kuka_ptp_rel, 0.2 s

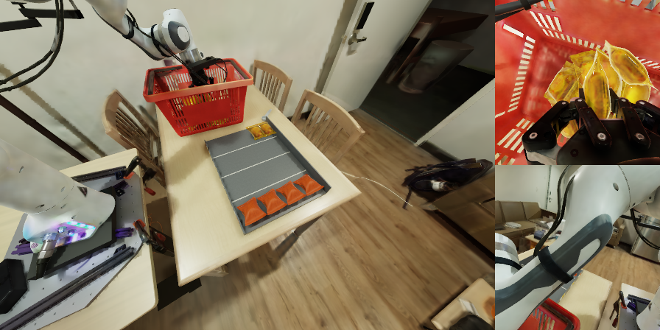R joints 36 39 3 -91 -22 124 -47, 570 375 143, 13 -26 -96, -98 -17 -9, 39. Camera 385 -421 575, 29 53 -80, 88 -48 -1

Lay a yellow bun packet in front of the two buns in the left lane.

PTP_REL {A1 0.40, A2 -3.73, A3 0.23, A4 2.54, A5 0.19, A6 -6.67, A7 -0.32}
GRIP(38.8)
